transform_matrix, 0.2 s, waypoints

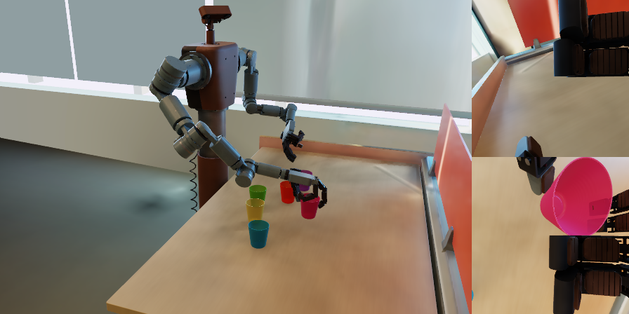R 570 -308 100, -6 -10 -99, -98 21 4, 65, tips -69 -65 113, -90 -145 119, -65 -153 116, -14 -82 62, 6 -92 53. L 362 368 87, 83 32 -46, 31 -95 -11, 146, tips -81 47 121, -118 210 87, -92 222 82, -12 83 61, 8 92 53. Base. Head -31 54. Camera 893 -1813 842, -37 87 -34, 92 39 0
right matrix: -0.204 -0.977 -0.059 0.570 -0.972 0.210 -0.103 -0.308 0.113 0.037 -0.993 0.100; gripper: 0.065; thumb: -0.069 -0.065 0.113; index: -0.090 -0.145 0.119; middle: -0.065 -0.153 0.116; ring: -0.014 -0.082 0.062; little: 0.006 -0.092 0.053
left matrix: 0.473 0.307 0.826 0.362 0.056 -0.946 0.320 0.368 0.879 -0.105 -0.465 0.087; gripper: 0.146; thumb: -0.081 0.047 0.121; index: -0.118 0.210 0.087; middle: -0.092 0.222 0.082; ring: -0.012 0.083 0.061; little: 0.008 0.092 0.053
base: 0.000 0.000 0.000
head: -0.544 0.949

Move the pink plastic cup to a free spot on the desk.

right matrix: -0.375 -0.923 -0.085 0.579 -0.922 0.381 -0.071 -0.377 0.098 0.052 -0.994 0.096; gripper: 0.036; thumb: -0.070 -0.065 0.113
left matrix: 0.474 0.308 0.825 0.362 0.057 -0.946 0.320 0.368 0.879 -0.105 -0.466 0.087
head: -0.543 0.947
